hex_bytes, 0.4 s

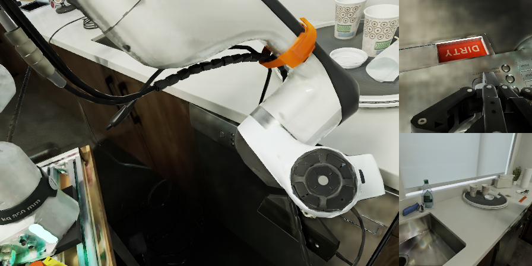R 172 536 366, 23 81 54, -72 -23 66, 0. Camera 1207, -12 67 73, 98 17 0

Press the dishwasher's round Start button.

800800800800800800FFE
